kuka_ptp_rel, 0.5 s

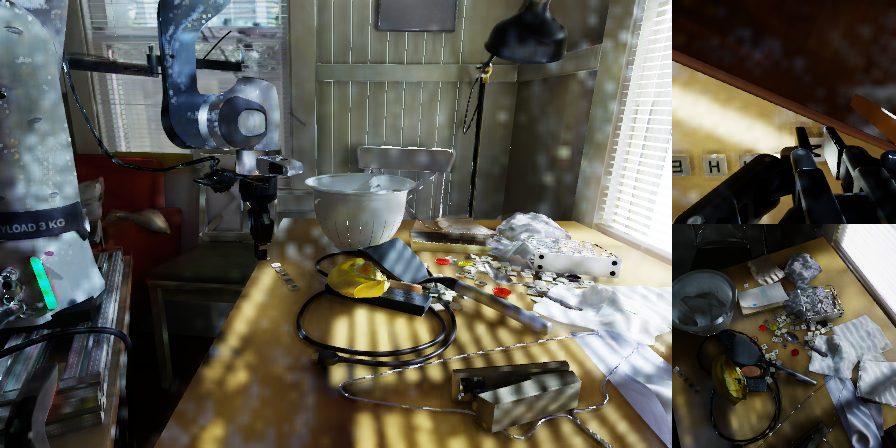R joints 5 14 10 -158 -22 171 38, 344 127 28, -2 -1 -100, 2 100 -1, 17. Camera 151 -671 315, 40 88 -27, 91 -42 1

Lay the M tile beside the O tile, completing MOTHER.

PTP_REL {A1 -0.53, A2 0.55, A3 0.47, A4 0.27, A5 0.35, A6 -0.13, A7 -0.39}
GRIP(0.5)
